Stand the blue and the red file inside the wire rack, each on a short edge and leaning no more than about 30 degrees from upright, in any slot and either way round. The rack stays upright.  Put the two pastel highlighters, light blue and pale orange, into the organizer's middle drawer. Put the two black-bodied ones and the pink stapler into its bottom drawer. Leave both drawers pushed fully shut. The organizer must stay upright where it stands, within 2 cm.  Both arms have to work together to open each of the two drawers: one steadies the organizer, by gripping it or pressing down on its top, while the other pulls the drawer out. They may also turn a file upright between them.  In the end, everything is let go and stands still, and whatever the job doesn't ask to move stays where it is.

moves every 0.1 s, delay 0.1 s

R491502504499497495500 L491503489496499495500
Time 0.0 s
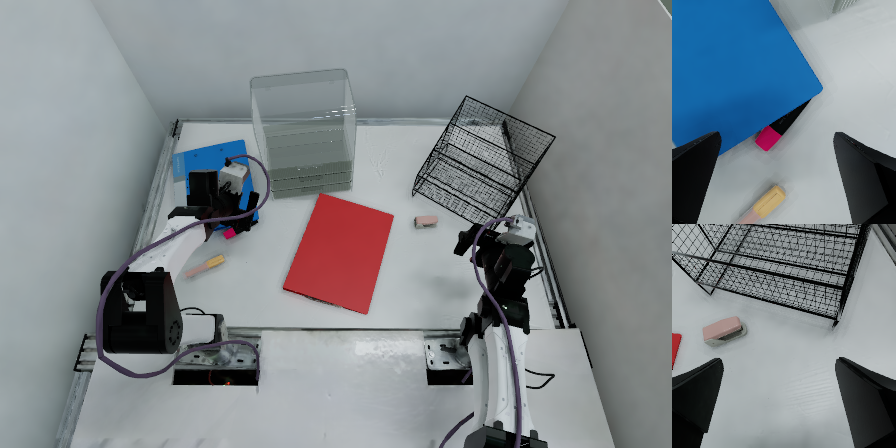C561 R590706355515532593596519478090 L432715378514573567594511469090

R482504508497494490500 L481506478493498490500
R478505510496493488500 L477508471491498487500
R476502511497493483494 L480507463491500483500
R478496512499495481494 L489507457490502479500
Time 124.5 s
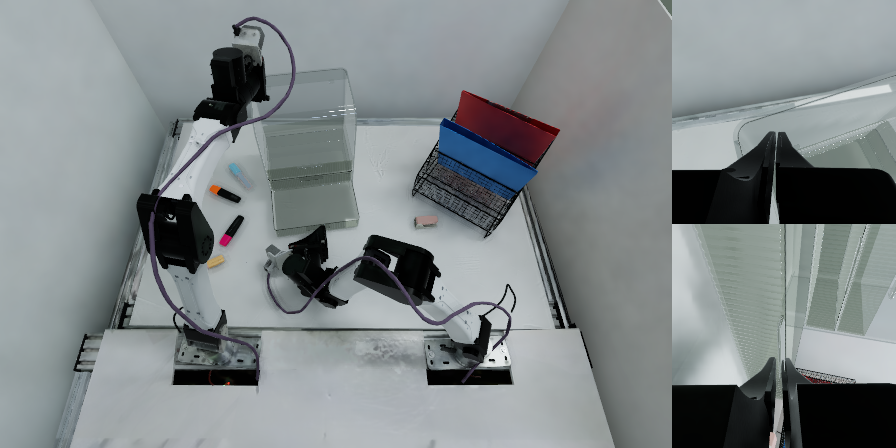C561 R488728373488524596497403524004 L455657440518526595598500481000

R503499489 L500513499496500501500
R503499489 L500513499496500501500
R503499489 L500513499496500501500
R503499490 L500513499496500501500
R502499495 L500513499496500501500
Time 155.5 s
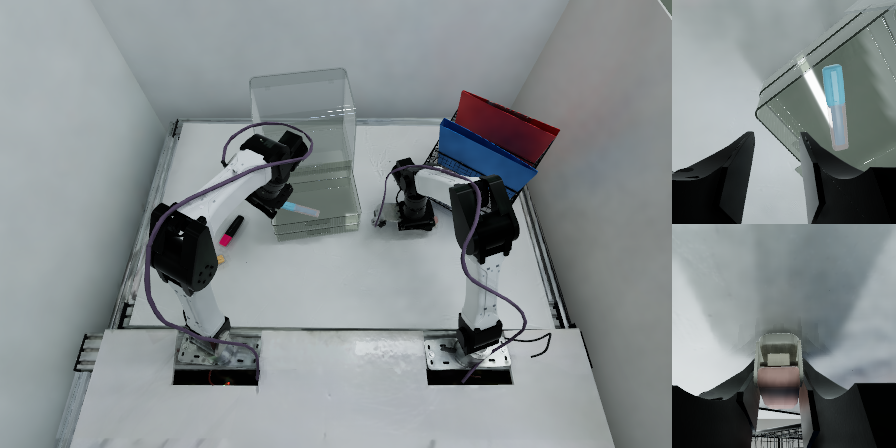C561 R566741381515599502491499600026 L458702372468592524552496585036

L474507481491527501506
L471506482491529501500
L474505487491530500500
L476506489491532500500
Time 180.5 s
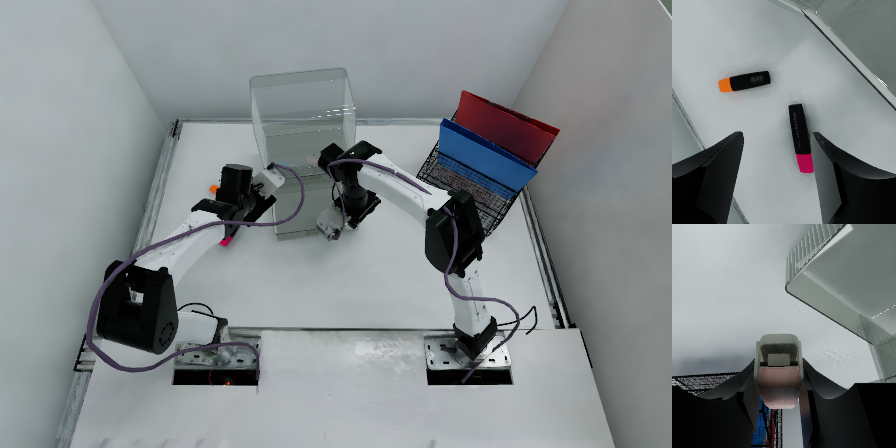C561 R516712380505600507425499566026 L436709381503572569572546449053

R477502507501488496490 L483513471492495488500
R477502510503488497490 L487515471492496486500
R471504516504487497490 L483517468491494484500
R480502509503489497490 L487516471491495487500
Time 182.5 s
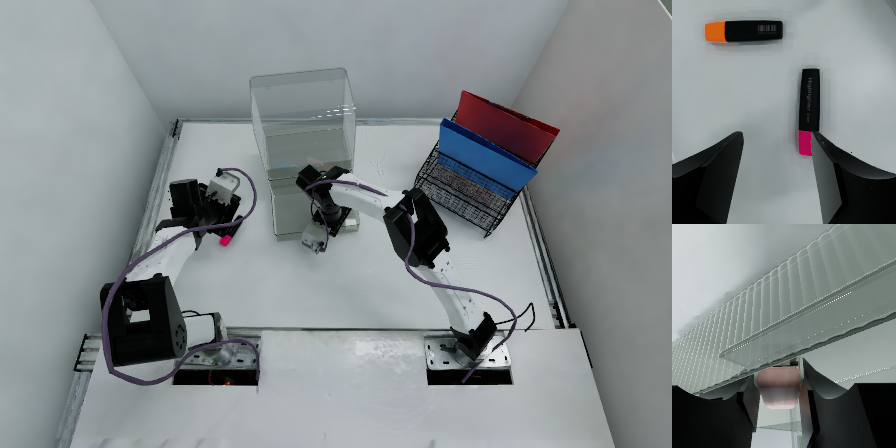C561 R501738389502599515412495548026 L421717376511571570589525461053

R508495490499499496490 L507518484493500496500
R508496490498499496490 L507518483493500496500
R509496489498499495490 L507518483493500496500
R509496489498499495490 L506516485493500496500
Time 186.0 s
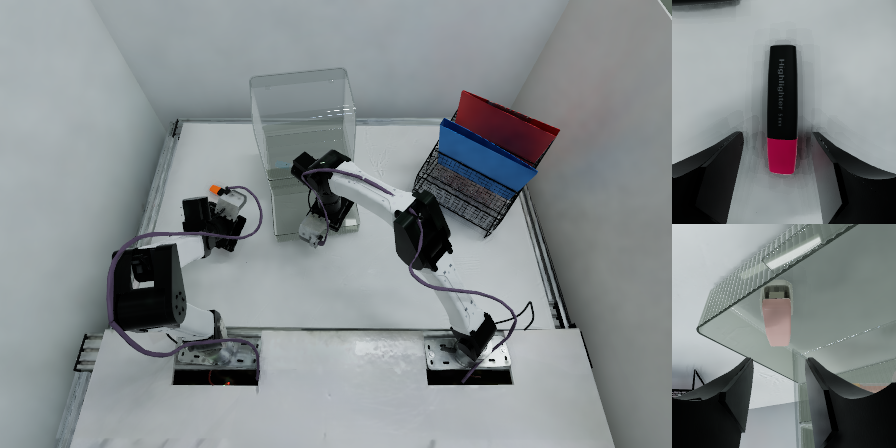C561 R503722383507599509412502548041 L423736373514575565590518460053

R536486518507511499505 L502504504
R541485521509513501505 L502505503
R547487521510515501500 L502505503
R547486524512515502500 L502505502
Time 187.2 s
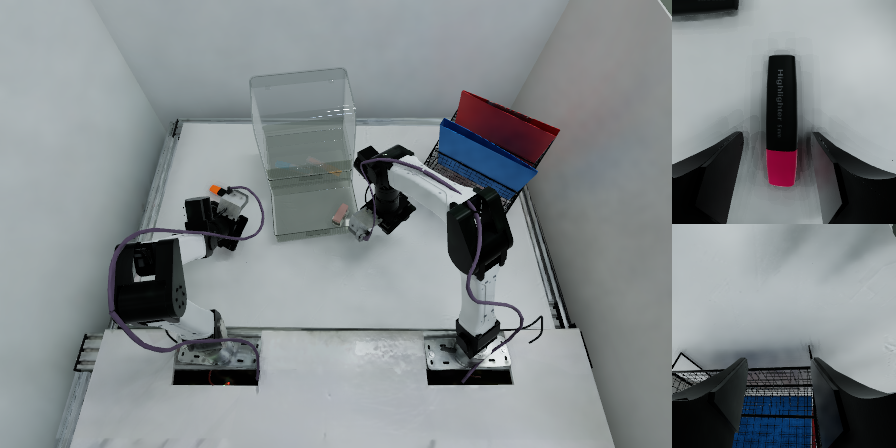C561 R542717378512599502434507574050 L423737375515574566589519459053

R521496528511503502500 L499501499
R521495528511503502500
R518494529511502502500
R514494528511501502500
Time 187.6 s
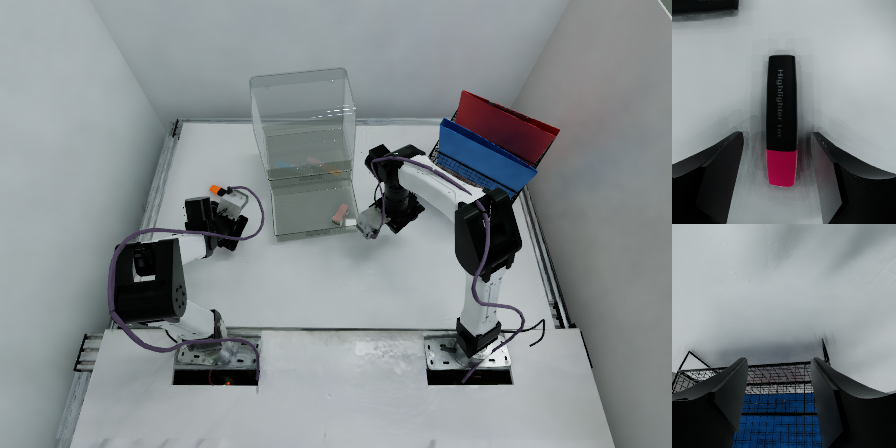C561 R548717378512599502437506577050 L423737375515574566589519459053

R511494527510501502500
R511495526510501501500
R512495526510501501500
R513494525510501501500
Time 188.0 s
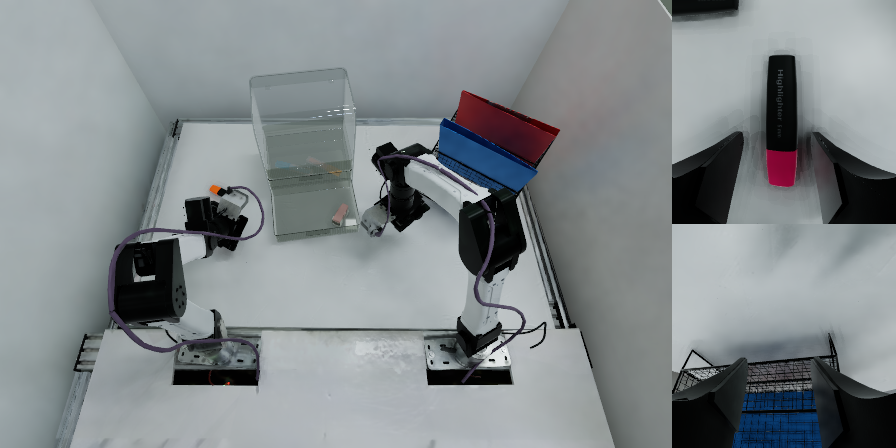C561 R550717379511599502438506578050 L423737375515574566589519459053

R510494525510500501500
R507494526510499501500
R504494525510499501500
R503495525510499501500
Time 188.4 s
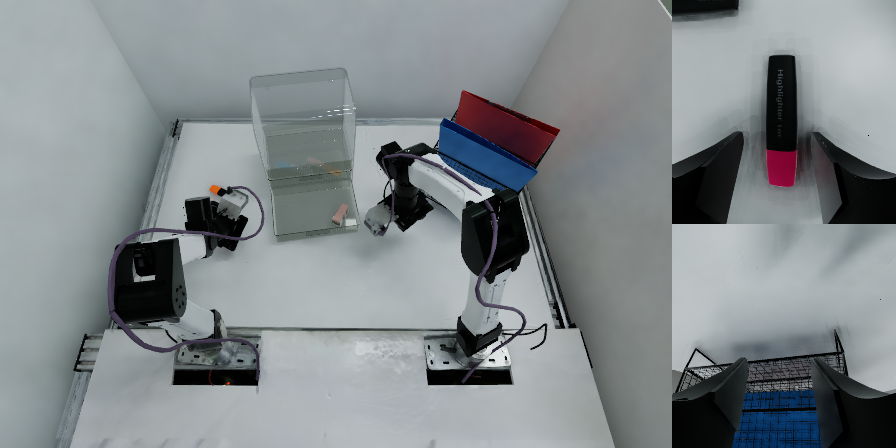C561 R552717379511599502439505579050 L423737375515574566589519459053

R504495525510499501500
R504495525510499501500
R504495523509499500500
R502496519508499500500
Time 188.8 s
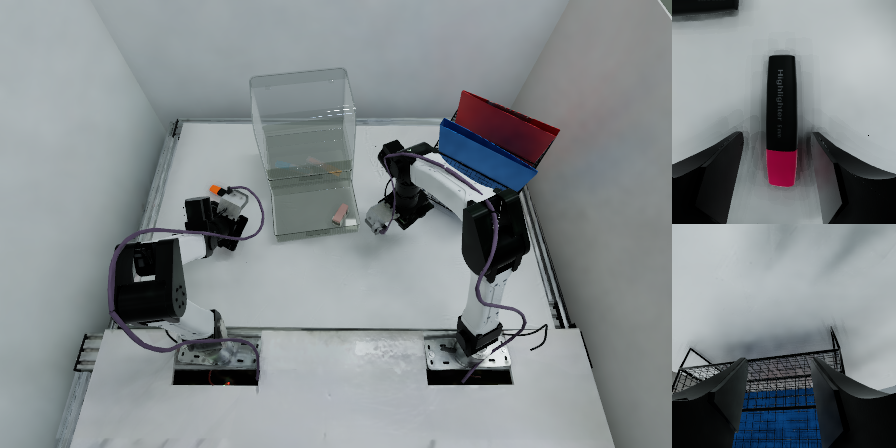C561 R553717381510599505439502579050 L423737375515574566589519459053

R499496513506499500500
R499497509504500500500
R500497504
R500498502
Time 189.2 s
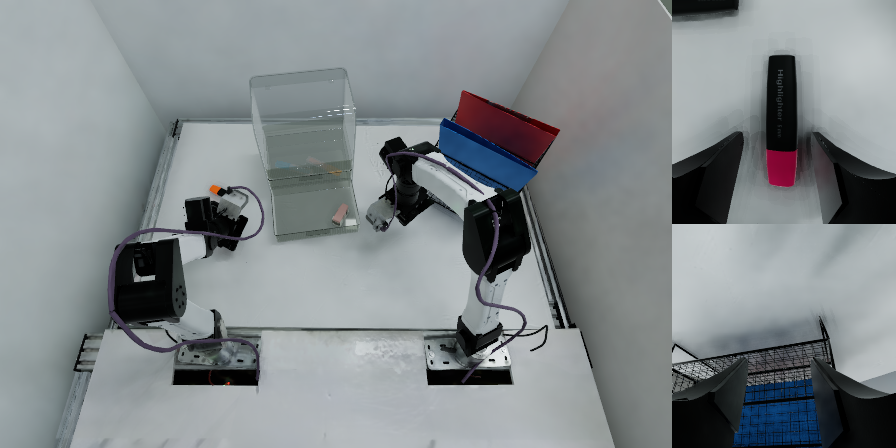C561 R553716384510599510438499578050 L423737375515574566589519459053

hold
hold
hold
hold
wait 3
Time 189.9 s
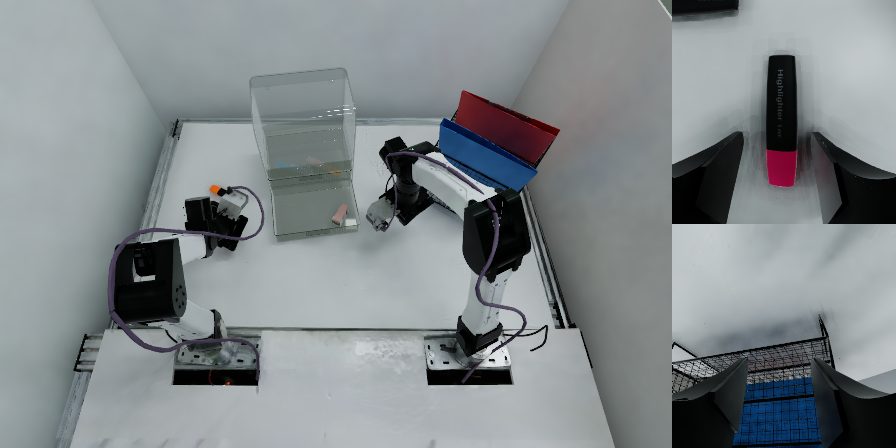C561 R553716385510599510438498578050 L423737375515574566589519459053

hold
hold
hold
L500501499499500500460
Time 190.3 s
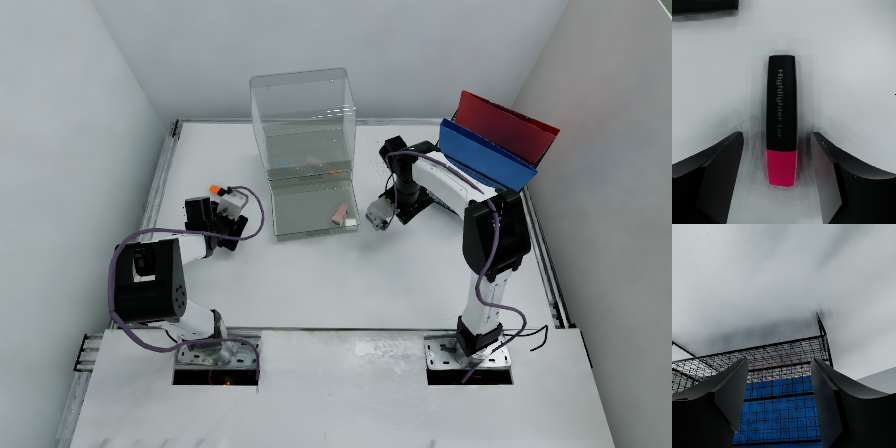C561 R553715385510599511438498578050 L423737375515574566589519459053

L500501499499500500460
L500500499500500500469
L500498500500500500488
L499498501500500500488
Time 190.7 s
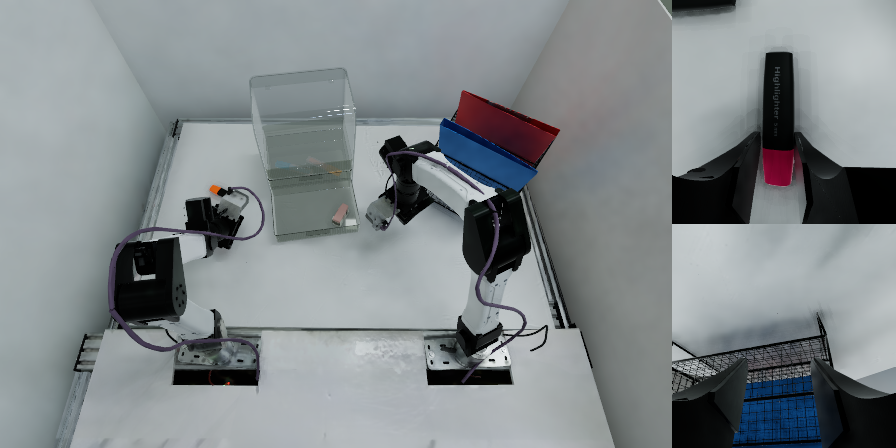C561 R553715385510599511438498578050 L423738374514575565589519459025

L499498501500500500488
hold
hold
L499498501
L499497501
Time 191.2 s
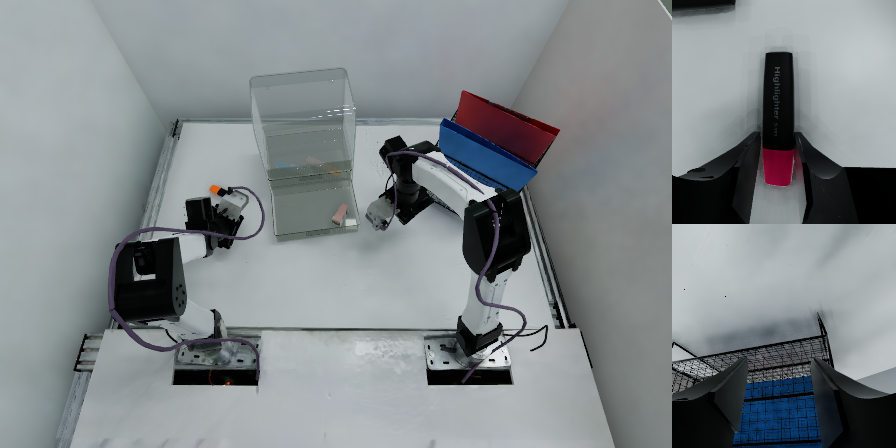C561 R553715385510599510438498579050 L423738374514575565589518459025

L501489501
L502480501
L511467503503502500490
L521454507505504499490
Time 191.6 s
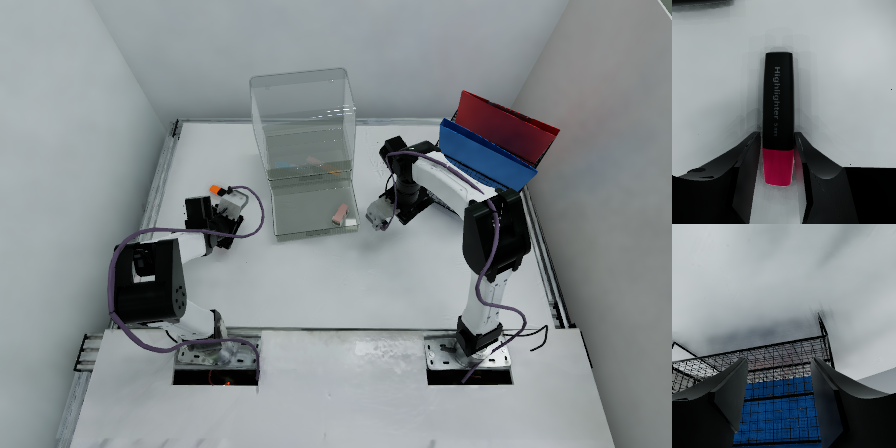C561 R553715385510599510438498579050 L423735373514577563589518458025

L539449512508509500490
L550451512508512500490
L553463508506512500490
L549473506505511500490
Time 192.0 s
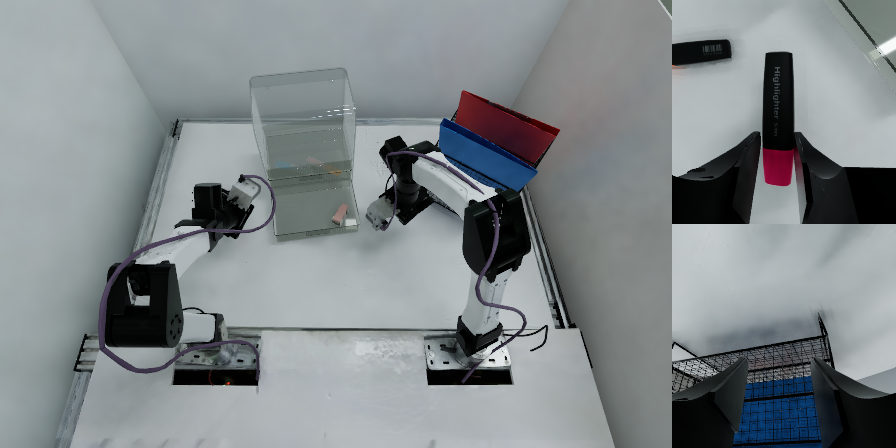C561 R553715385510599510438498579050 L437722376522572565582522447025

L543477507505510500490
L528482508505506499490
L530482512504506498490
L534485514503507498490
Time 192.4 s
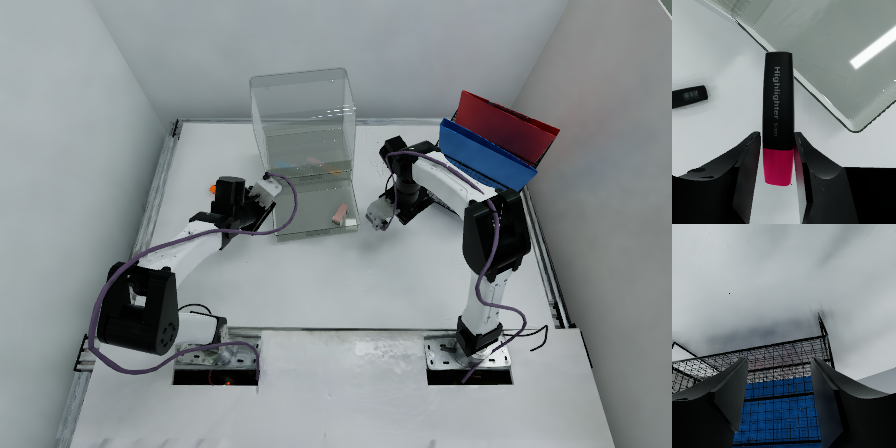C561 R553715385510599510438498579050 L448718377528572564576525439025

L545485515502511497490
L537488512502509497490
L535490513501508496490
L537491514500508496490
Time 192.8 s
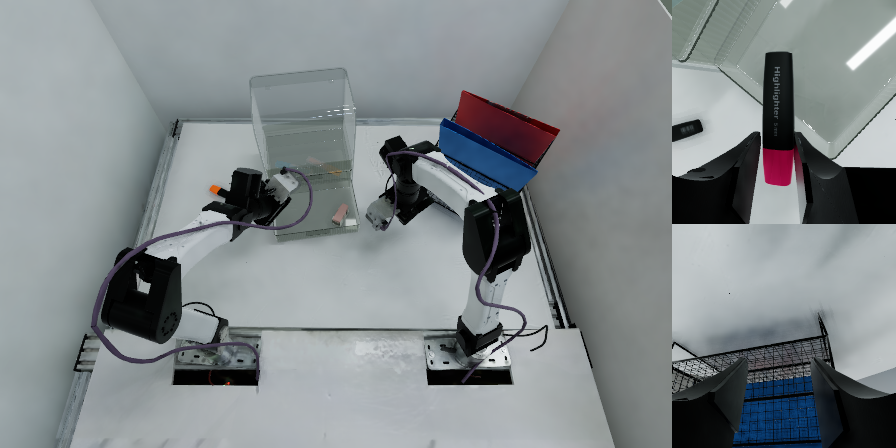C561 R553715385510599510438498579050 L458715380534572560569525432025

L547490517499511495490
L540491513500509495490
L540492513499509495490
L541494514499510496490
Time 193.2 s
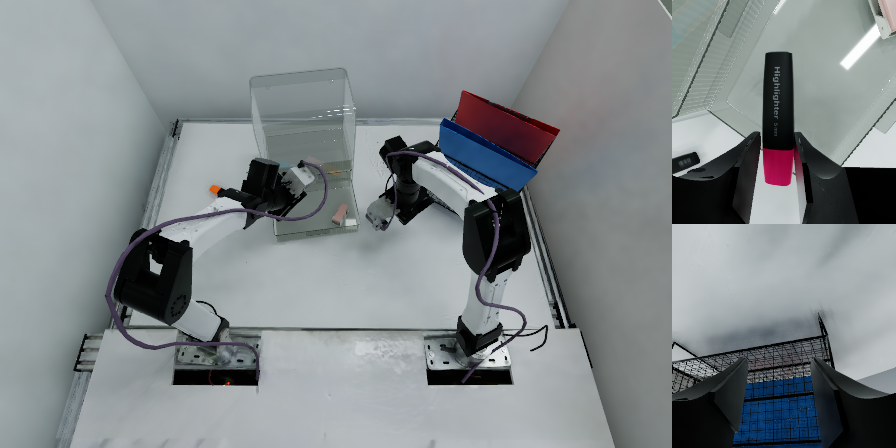C561 R553715385510599510438498579050 L469714384539573556563523426025

L549495518498512496490
L541496513499510496490
L539502511499510497490
L538507511500511498490
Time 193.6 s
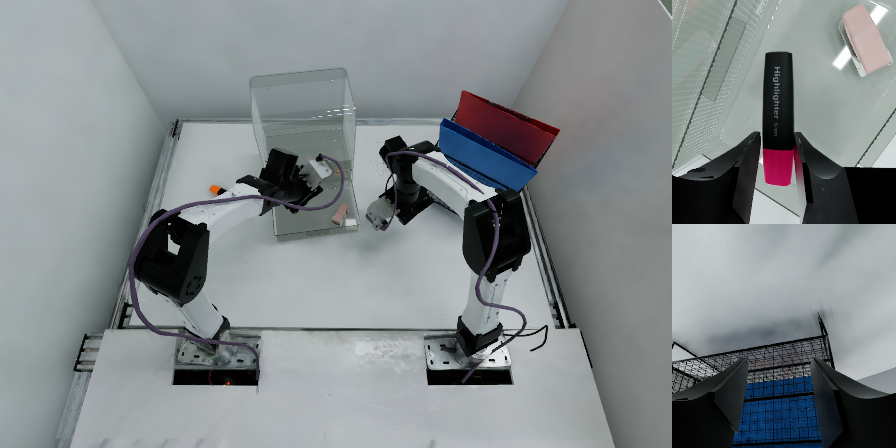C561 R553715385510599510438498579050 L479715389543575550557521420025

L536507512500510498490
L533515511501510497490
L525518508501508496490
L520515509503506496490
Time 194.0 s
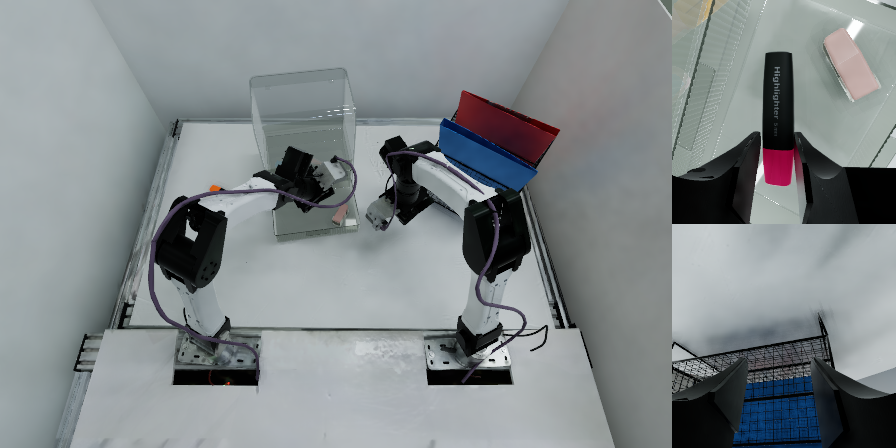C561 R553715385510599510438498579050 L486722391545578544550519416024

L519513510504505495490
L517509510505504494490
L516508509505503494490
L514509507505503494490
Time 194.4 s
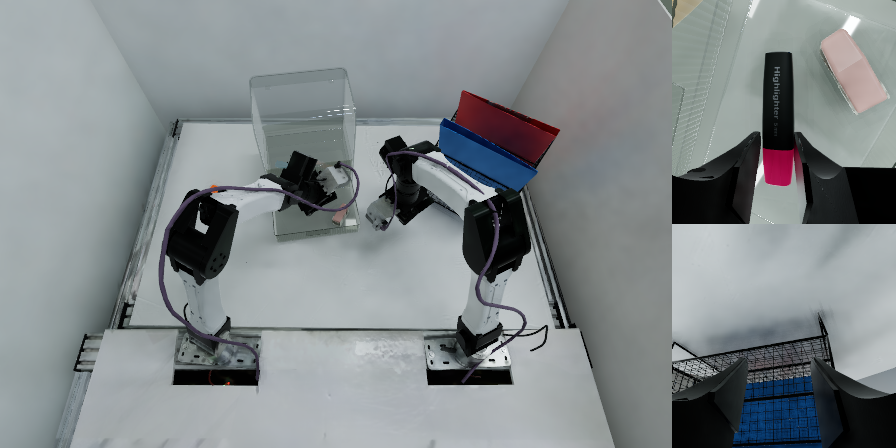C561 R553715385510599510438498579050 L488727393545578544549519415024

L512508504504503495490
L511508502503503495490
L511507502503503495490
L511507503503503495490
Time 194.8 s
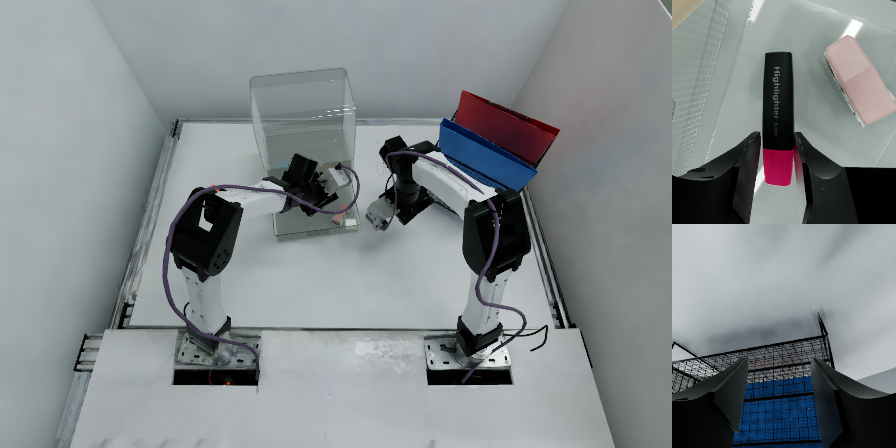C561 R553715385510599510438498579050 L489729394546577545549520415024

L510509502502503496490
L510509501502503496490
L509506501502503496490
L509503501502503496490
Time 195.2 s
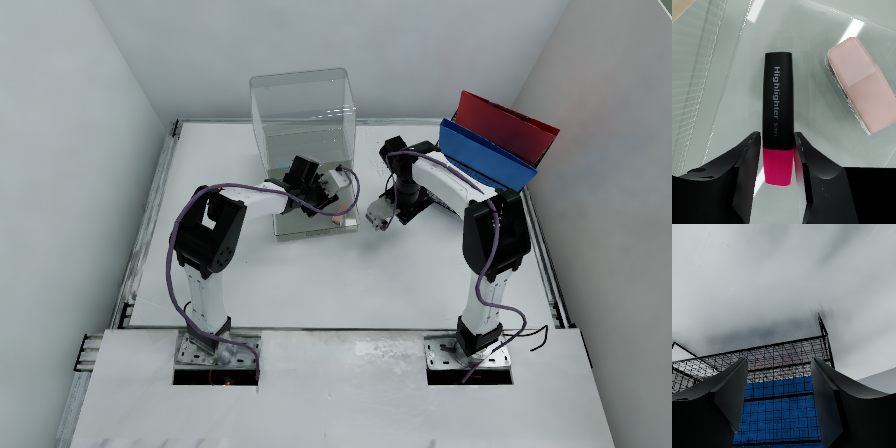C561 R553715385510599510438498579050 L489732394546577545549520415024

L509501500502503496490
L509500500502503496490
L509500500502503495490
L509500500502503495490
L508501500502502496490
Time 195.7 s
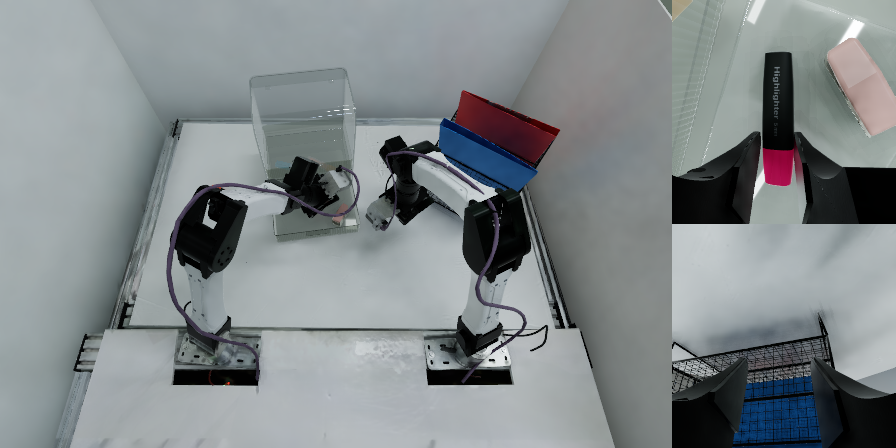C561 R553715385510599510438498579050 L490732394548576545549520415024

L506500500501502497490
L504499501
L503499500
hold
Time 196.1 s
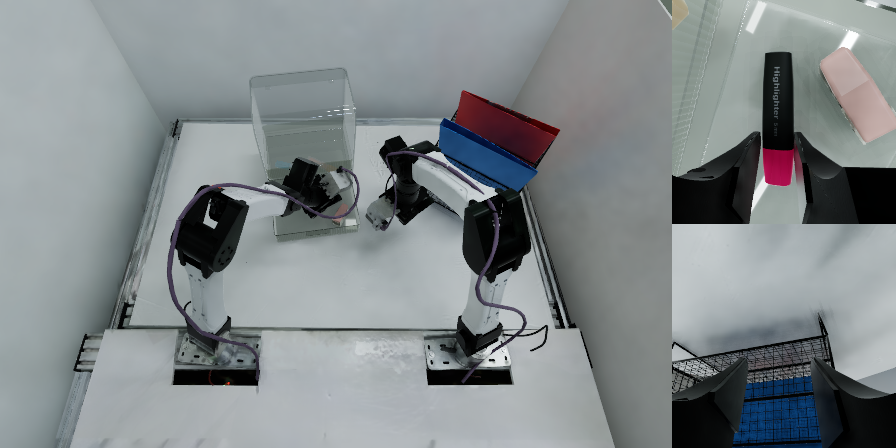C561 R553715385510599510438498579050 L491732394551574545548519414024

hold
hold
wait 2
L499500500500499501514
L499499500500499501514
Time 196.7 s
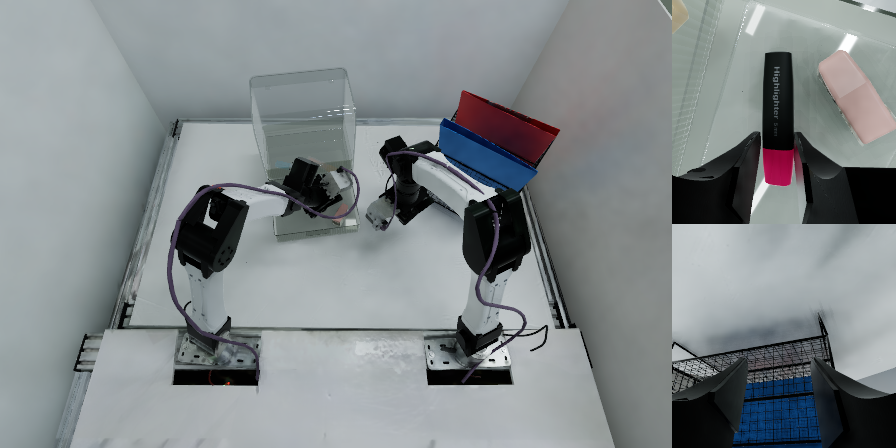C561 R553715385510599510438498579050 L491732394551574545547519414025

L499493499500499501513
L498487500
L497474499
L496461499
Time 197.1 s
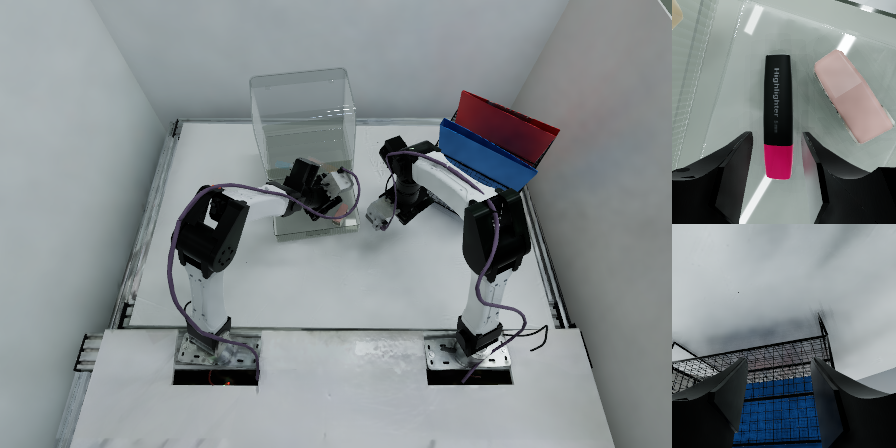C561 R553715385510599510438498579050 L491733393550575543547518414038

L496445497501496499500
L495433494502493497500
L490434488501487495500
L484442482499482495500
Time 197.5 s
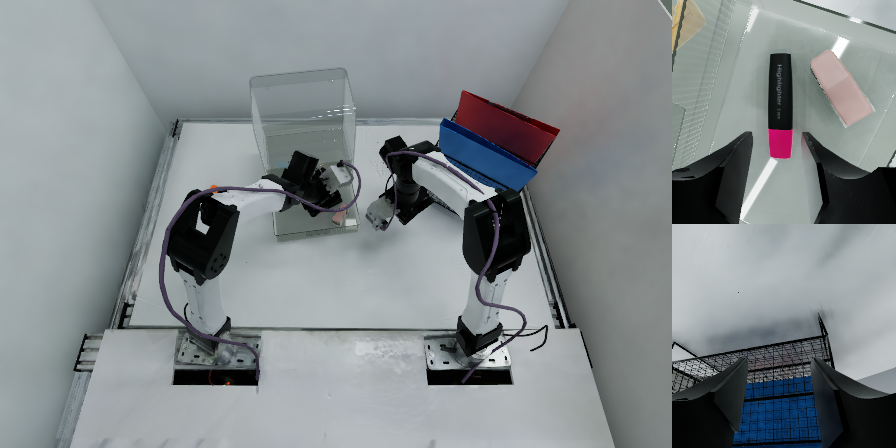C561 R553715385510599510438498579050 L491720391551574544549518415038

L477453478497476495500
L471463476495473495500
L464473475493470495505
L460477477493469495505
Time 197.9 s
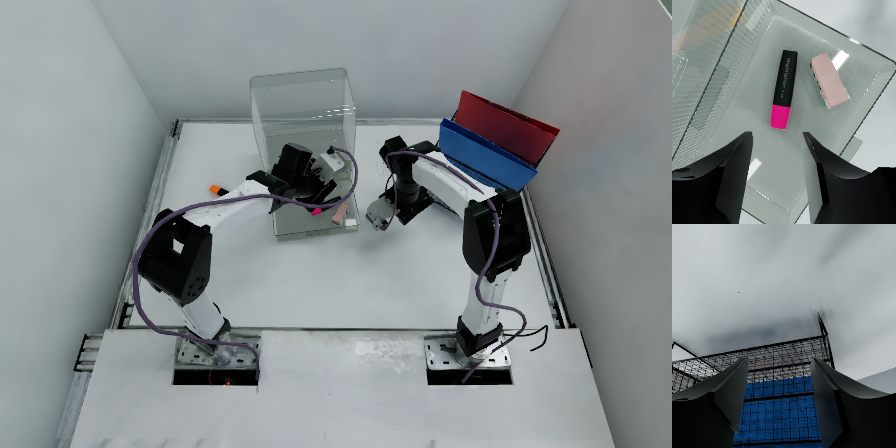C561 R553715385510599510438498579050 L487707386546571553566513426039

L456480481494468495505
L452481484495467495500
L449484487495467496500
L445486490495466496500
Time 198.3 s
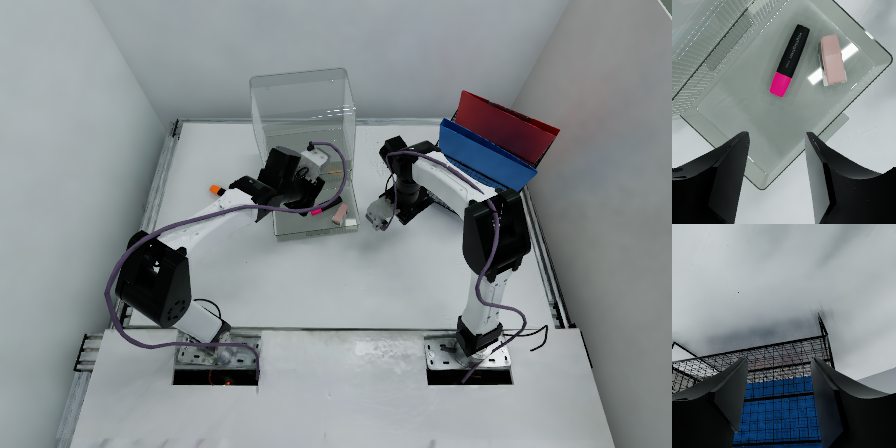C561 R553715385510599510438498579050 L478701380537572559582505443043

L444489492495466496500
L444492492495467496500
L445494494494467496505
L446495495494468496505
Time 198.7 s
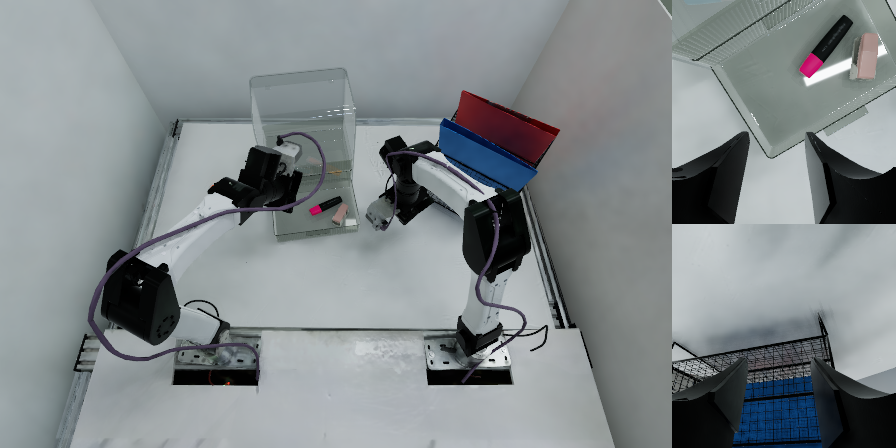C561 R553715385510599510438498579050 L465698379523573565595498468045

L448497496494468496505
L451496496494468495500
L453494498494469494500
L455492501495469494500
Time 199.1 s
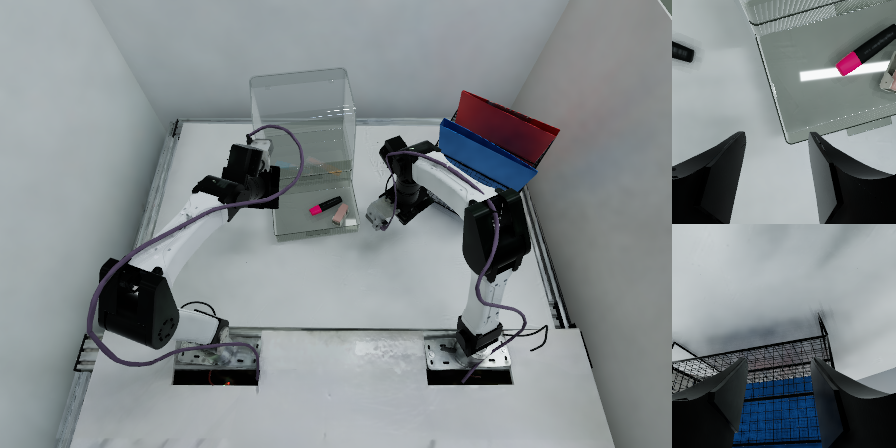C561 R553715385510599510438498579050 L453700379510577563600492494049

L458489505495469493500
L461489508496469493500
L462494510494470493505
L462500510493470493505
